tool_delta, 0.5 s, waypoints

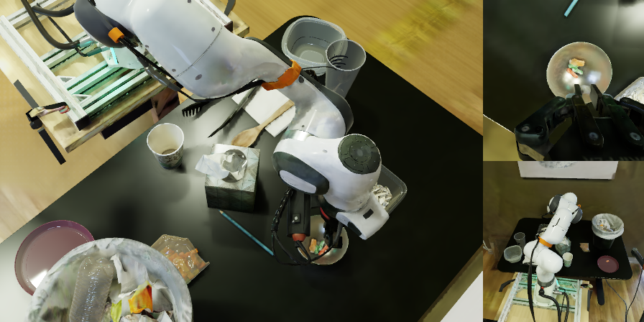R 190 1054 379, 1 100 -1, 7 1 100, 20. Camera 1168, 0 89 46, 100 0 0

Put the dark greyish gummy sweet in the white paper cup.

R688601395501500522480
